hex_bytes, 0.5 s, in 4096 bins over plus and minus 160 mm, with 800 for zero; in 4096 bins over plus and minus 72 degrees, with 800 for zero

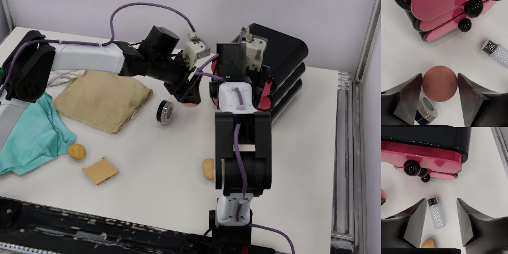R 141 866 1014, 38 52 77, 90 -1 -44, 50. L 6 943 1107, 72 60 35, 44 -1 -90, 55. Camera 1048, 0 70 72, 100 0 0

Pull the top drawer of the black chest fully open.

87554C8E674E82485E6989E367D64388E8007AC863
